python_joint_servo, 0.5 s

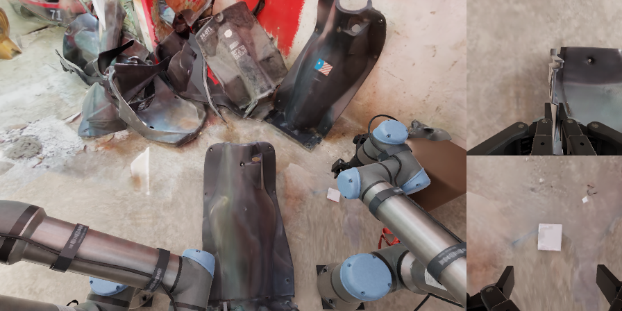R joints -74 -66 -135 -64 88 33, 337 -402 152, 7 -2 -100, -31 -95 -1, 87. L joints -189 -77 -133 -65 107 -198, -101 39 120, 31 4 -95, 94 12 31, 8. Camera -134 40 980, 57 -2 -82, 1 -100 3
right.servo_j([-1.299, -1.158, -2.361, -1.122, 1.534, 0.574])
right.gripper.move(0.087)
left.servo_j([-3.295, -1.348, -2.321, -1.139, 1.870, -3.454])
left.gripper.move(0.008)

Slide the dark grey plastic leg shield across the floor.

right.servo_j([-1.308, -1.222, -2.408, -1.046, 1.555, 0.597])
left.servo_j([-3.322, -1.374, -2.300, -1.150, 1.867, -3.492])
left.gripper.move(0.048)
